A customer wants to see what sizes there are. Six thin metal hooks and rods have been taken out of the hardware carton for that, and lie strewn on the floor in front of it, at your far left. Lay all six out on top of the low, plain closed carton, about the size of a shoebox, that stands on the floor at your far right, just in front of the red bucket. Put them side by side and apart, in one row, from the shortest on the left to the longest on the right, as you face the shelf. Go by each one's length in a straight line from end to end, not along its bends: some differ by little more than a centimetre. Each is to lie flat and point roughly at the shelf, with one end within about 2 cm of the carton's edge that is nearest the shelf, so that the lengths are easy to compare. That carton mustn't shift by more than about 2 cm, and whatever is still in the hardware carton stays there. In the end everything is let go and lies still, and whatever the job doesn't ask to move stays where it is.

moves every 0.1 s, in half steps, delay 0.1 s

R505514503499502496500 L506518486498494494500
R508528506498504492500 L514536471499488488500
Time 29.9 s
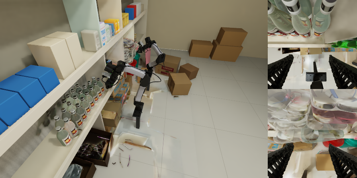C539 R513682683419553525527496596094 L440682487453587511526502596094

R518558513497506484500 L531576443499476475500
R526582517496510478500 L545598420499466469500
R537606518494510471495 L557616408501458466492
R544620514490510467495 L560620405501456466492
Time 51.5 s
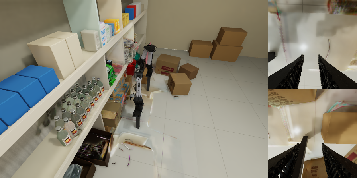C539 R531780681500600500527500596061 L502801548483599500523504597042

R496504487 L438390395502510493506
R492508473 L439394384500512492500
R486518446 L444400366493514490505
R486528423 L452408351488518487500
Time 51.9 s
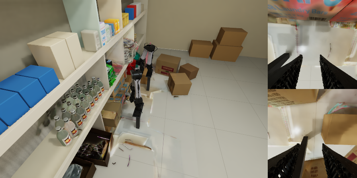C539 R529780678499600501523500597061 L488781533481598507522497598048

R491540398499508496500 L460416341483520486505
R490546388499514498500 L467426330482524482500
R485550384501520502504 L481442320479528479505
R483552384501526504500 L494454316480532475500
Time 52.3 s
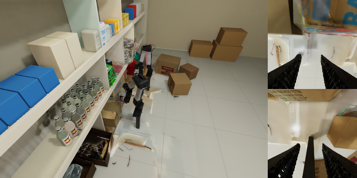C539 R527787660504600500514500599062 L473764510478597506518498598054

R478552383500530506506 L511470318483538470505
R470550382498532509500 L517476328489542468500
R460550376498532513506 L511482345496546472505
R466552375495530512500 L493482356505550482500
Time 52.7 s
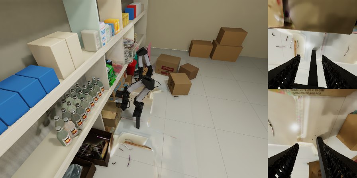C539 R526794643504600502515498599068 L471760480488599495516507599059

R481554376496526507506 L492500357508550485505
R489554382497524503500 L489514355510548491500
R494554385498522501505 L487544362510544497500
R499556388499520498500 L482570361508540506500
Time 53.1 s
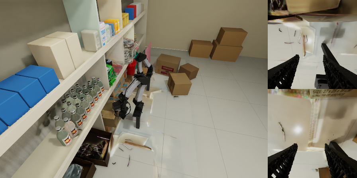C539 R520804619499600499520501598075 L473761451502600497525502597064

R507558394501516496506 L486602373505534509506
R515560402507514494500 L489622378500530513506
R522560410508514491506 L493638390496526516505
R523562414510512491500 L496648393492522515500
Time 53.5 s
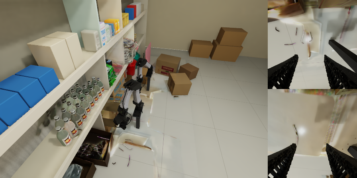C539 R517813596497600494522506597082 L477780434506600503534495594070

R526564417512510490500 L502654399490516515500
R529566421514508490500 L507660402489514514500
R532572430516506489500 L516664412489512512500
R535578442516506491500 L525668420488510510500
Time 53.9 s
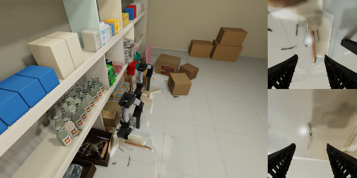C539 R516821578497600493523508597084 L481803423504600503537495593071

R533578478516506491500 L524660439490510509500
R531576508518506491500 L522652454492508507500
R528564531518506491500 L511620472493508506500
R522554533515506494500 L504592486495508506500
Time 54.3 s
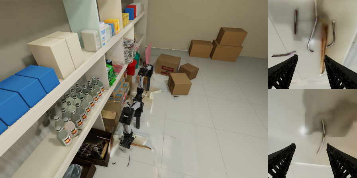C539 R518833567499600494523506597084 L485830413503600500538499592071

R516540533513506494500 L498560501497508505500
R509532531511506495500 L494546508501508504500
R508528529509506495500 L498538515502506501500
R511528530509506495500 L499534519504504501500
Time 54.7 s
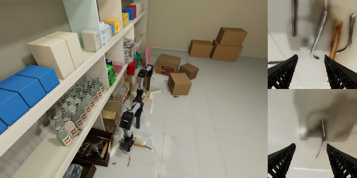C539 R518836568499600496524505597084 L484836411501600497540503591071

R513528532509504495500 L502530522504504501500
R512528528509504495500 L503528524507504502500
R512522526509504495500 L503526524507504502500
R511520522507504496500 L503524524507504502500
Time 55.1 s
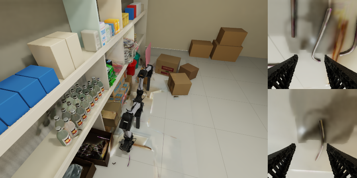C539 R518838568499600496524504597084 L484838410501600496541503591071

R512516526507504496500 L503522526507504502500
R512518528509504495500 L504520528507504502500
R512518528509504495500 L502520529507504502500
R512518528509504495500 L501516525507502502500
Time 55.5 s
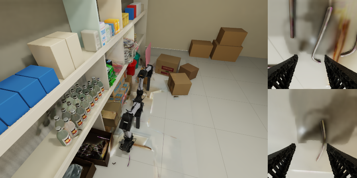C539 R518839568499600496525504597084 L485840411502600497542502591071

R512514528509504495500 L499510517
R508508521507502496500 L495502506
R505502511 L495502504
R502500506 L495502504
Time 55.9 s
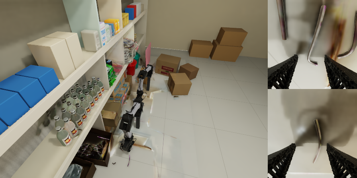C539 R519841571501600499526500597084 L485841413502600498542501591071

L495502504
L495502504
L493502504
L493502504
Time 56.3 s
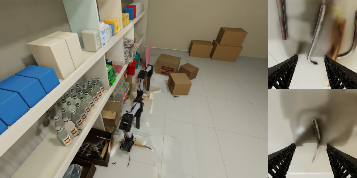C539 R519841572501600500526499597084 L485841413502600498542501591071

L493502504
L495502506
L495502504
L495502506
L495502506
R500500500498500501489 L495502504501500504489
R500500500498500501489 L495502506501500504489
R500500500500500500493 L493502506501500504493
L496502507
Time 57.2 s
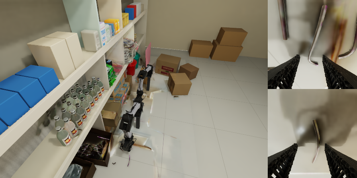C539 R519841572501600500526499597074 L485841412502600497542502591061

L496502507
L498502507
R500500500500500500460 L496502507503500503460
R500500500500500500460 L496502507503500503460
R500500500500500500460 L498502507502500501460
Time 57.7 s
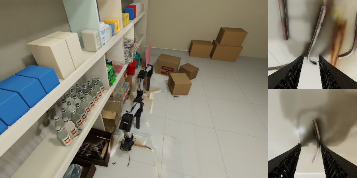C539 R519841572501600500526499597034 L485841412501600497542502591031

R500500500498500501466 L500502506502500501469
R500500500500500500475 L500502506502500501470
R500500500501500502481 L500502506502500501470
R500500500499500502481 L498502507
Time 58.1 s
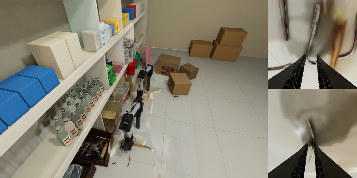C539 R519841572501600500526499597021 L485841413501600497542502591031

R500500500498500501481 L498502507
L500502506
L500502506
L489478478495500504490
L477456450487500506490
R488470472493500504490 L478432452487500506490
R476442445486500508490 L479408456487500506490
R477420448485500506490 L485370477490498503490
R478400452485500506490 L492348507495498497490
R486386494489500505490 L490332538501496496490
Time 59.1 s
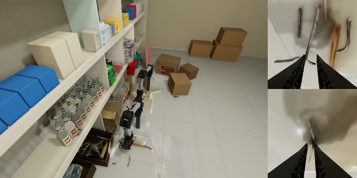C539 R519838571501600500526500597021 L483830411497600495543506590031

R493386540493500504490 L487328556502496493490
R501402596498500501490 L487326564504492493490
R500420621498498501490 L490326572504490493490
R497426624495496504490 L492324573502488493490
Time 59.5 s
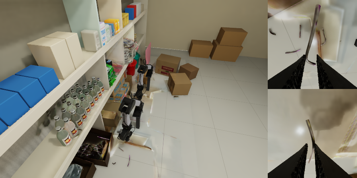C539 R522823590503600504529495596021 L479801422497600497545504589031

R493424619489494505490 L495322583502488493490
R486418602484490509490 L501326598505488490490
R477414594481490512490 L509332610507486490490
R475416593481488514490 L520348634509484487490
